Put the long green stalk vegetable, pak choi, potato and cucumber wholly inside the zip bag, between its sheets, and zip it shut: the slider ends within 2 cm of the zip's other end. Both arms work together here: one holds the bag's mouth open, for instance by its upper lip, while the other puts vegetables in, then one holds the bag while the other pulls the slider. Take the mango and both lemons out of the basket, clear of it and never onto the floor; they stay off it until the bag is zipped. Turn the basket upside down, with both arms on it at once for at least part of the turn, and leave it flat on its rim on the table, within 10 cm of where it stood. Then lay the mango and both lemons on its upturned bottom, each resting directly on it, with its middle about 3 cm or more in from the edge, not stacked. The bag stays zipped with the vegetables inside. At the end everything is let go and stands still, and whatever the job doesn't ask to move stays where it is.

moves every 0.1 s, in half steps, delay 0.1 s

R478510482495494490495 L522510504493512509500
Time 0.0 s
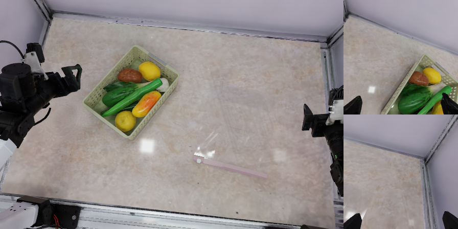C571 R614683323509543590597477502096 L425674344523555580592461500095

R459518466492490483495 L545520508488524517500
R439526450489486473492 L565526510480536526492
R434522442489484469495 L577520511481542530492
R440520441489486465492 L577512509483546530490
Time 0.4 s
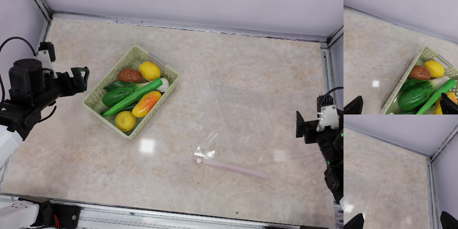C571 R606687318505546588595471510089 L430679345526563574594467495090

R446526443487490465494 L577516505481548530495
R448530441486490463491 L575522503481548530493
R450534441486492463494 L576524501483548530495
R454534440486492463492 L578524496487550527492
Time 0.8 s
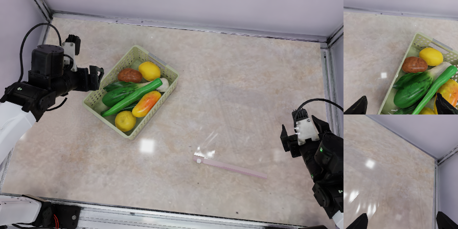C571 R595690310502550586588457523079 L441683348530573562595480478081

R456532440486494463495 L578522496491550527495
R458530442486496463492 L576522499492550525493
R460530442486496461494 L576520501492548525500
R462532441488496461491 L577520503494548525493
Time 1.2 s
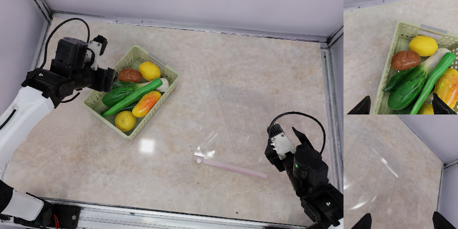C571 R583694301501555583576445535070 L452688350532580551591490459072

R466530441488498463494 L576520501494548525495
R466530443491500465492 L574520499495546527493
R467528445491500465495 L572522499493546527495
R463520449493502467491 L570522501493544529493
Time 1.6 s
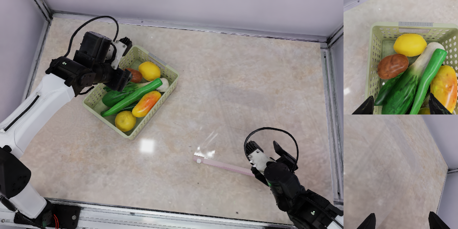C571 R573701291503561579561436547061 L463692352532585542581498441064

R459508454495500468494 L566524500493544529495
R456500456499500470491 L562526498493542531493
R457500454499500470495 L560528494493542531495
R457504454499500470492 L560528494493542533493
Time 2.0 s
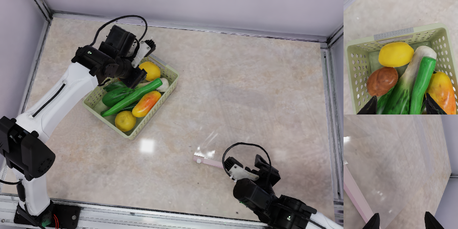C571 R563707282507566575544431557051 L475696355530589534567506426056

R457504454499498470495 L557530490493542535495
R460502458501498472491 L535522485493532527500
R466498463501498474494 L508516477492520521500
R473494472504500478500 L485508471491510515500
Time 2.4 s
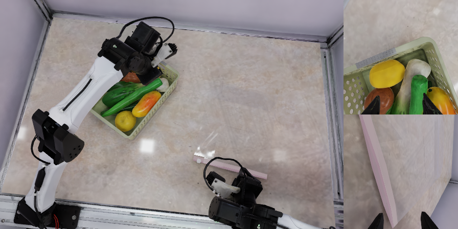C571 R554711274512569571529429564042 L486700357525592529553512416050

R489488485507502485500 L484494481495506509500
R491486489507502487495 L491490491498504504500
R491486491507500489495 L493490491
R485486491507500489500 L495488494
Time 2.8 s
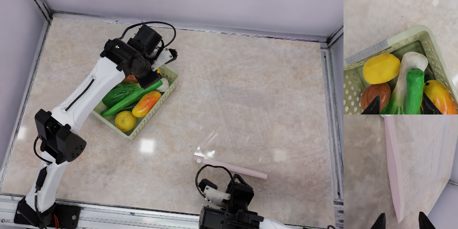C571 R551713270516570570523428566037 L485702354521594526550512414050

R485486491507498489500 L498488498
R489486493507500489500 L500488500
R489484493507498491500 L500488502
R489486495505498491500 L500488502
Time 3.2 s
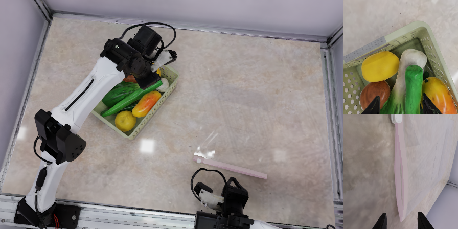C571 R548714268517569570519428567036 L484701354521595525549512414050

R489486495505498491500 L500490502
R492486497505500493500 L502490502
R496484498505500493500 L502490502
R500484500506500495500 L500492500
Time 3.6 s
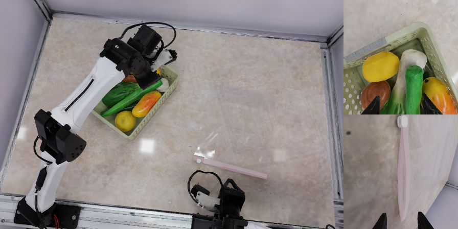C571 R546714267518569570516428567036 L484701354521594525549512414050

R500484502506502497500
R500484502506502497500
R500484502506502497500
R500486502506500497500 L500504498
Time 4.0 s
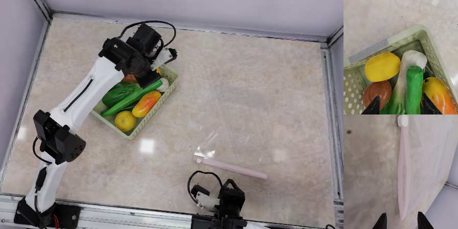C571 R546714266519569570516428567036 L484699354522594526549513414050

R502490502506500497500 L500508498
R502492504506500497500 L500510500
R500494504 L500508500
R498496504 L500504502
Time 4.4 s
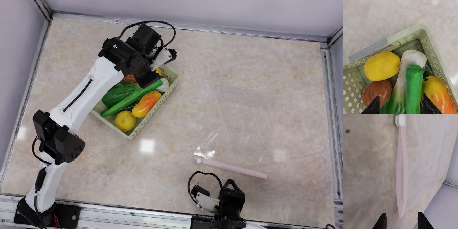C571 R546712266520568571515427566036 L484700354521594526549513414050

R498498502 L502504502
hold
hold
hold
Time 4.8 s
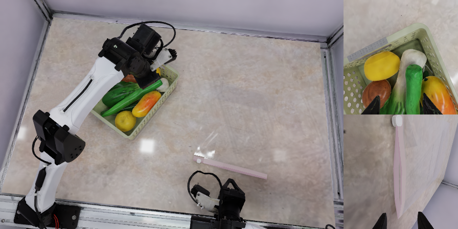C571 R546712267520567572515426565036 L484700354521594526549513414050

R504520518 L510512499506502495500
R509538533 L518522496511504491500
R515556549500502500500 L523532492502506498495
R521568556 L538518498498506502495
R516564557500500498500 L545514506496506502495
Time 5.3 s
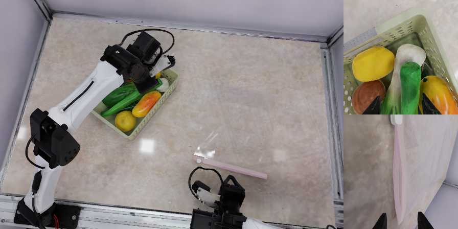C571 R547715270520567571516426565036 L483706352520595524549512413049

R510558557 L534550495489506509500
R505540556 L506594475477504516500
R507528554 L494604476478502518500
R507516550 L496574484483502514500
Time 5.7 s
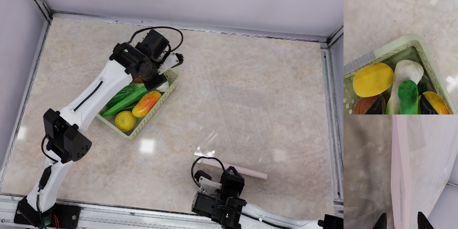C571 R551723279523567571517426565036 L489707354521595524546512412044

R509512547 L499550486489502509500
R505510534498496500465 L499538486491502507475
R504508518498496500465 L501526488492502505475
R501510506496496500480 L499524488492502505483
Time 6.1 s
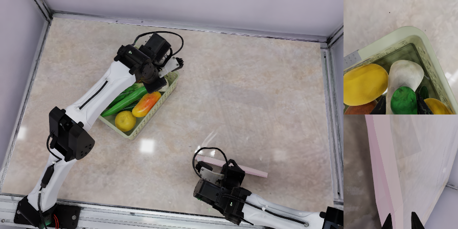C571 R552724285523566571517425564011 L489712354519596521546511412031

R500510500 L499524488492502505493
R502512500 L499522490494500505494
R502512500 L499522490494500505494
R502488498 L499496492498500500504
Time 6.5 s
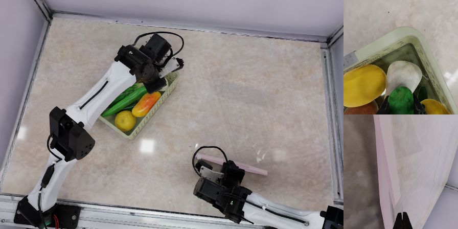C571 R552724286522566572516425564001 L489713353519596521546510412026

R502466496 L497470494504500498500
R504442496 L498446496507500493500
R500420498 L498426496511500491500
R496432500 L498426496511500491500
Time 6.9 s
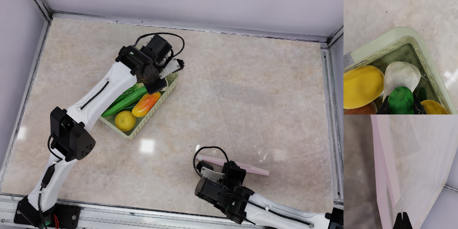C571 R552721285522567571515426565001 L489713353519596521545510411026

R498456500 L500428498511500491500
R506482497 L500436500511500491500
R506490497 L500448498507500493500
R500490498 L500452498507500493500
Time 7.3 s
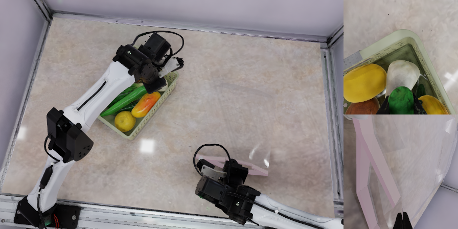C571 R552715286522567571515426565001 L489710353520596522545511412026

R498490500 L500450500507500493500
R498488500 L502452500507500493500
R496488502 L502462500508500495500
R496492500 L502482502
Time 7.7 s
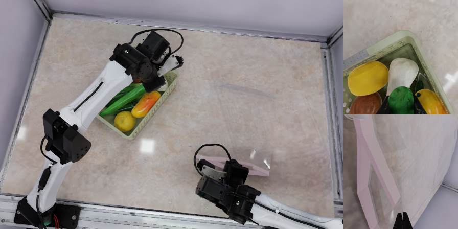C571 R552715285522567570515426566001 L489705352521595524546512412026

R496496500
L502514502
L500516502
L500514504
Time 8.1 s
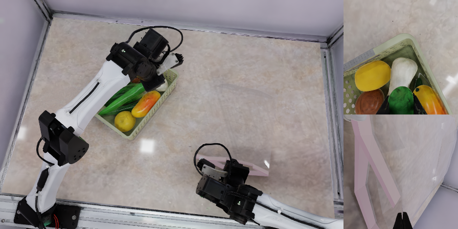C571 R552714286522568570516426566001 L489702352522594525546513412026

L502510504
L503506506
L503506506
L500506504
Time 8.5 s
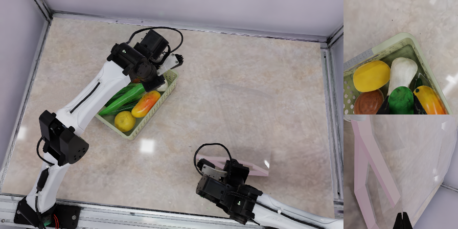C571 R552714286522568570516426566001 L489703352522594525546513412026

L500506502
L500506502
R504468516494502503500 L514464495505506493500
R507436527488502505500 L525422488511514487500
R514408557475504508500 L543396468514522481500
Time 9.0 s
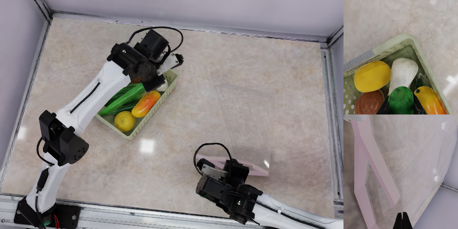C571 R552713287522569570517427566001 L489702352522594526545514412026

R523396574461504512500 L557378446516528478500
R529414570455500508500 L552394433512528481500
R527438552450494503500 L546404433512526481500
R521468532448488499500 L534420440512522481500
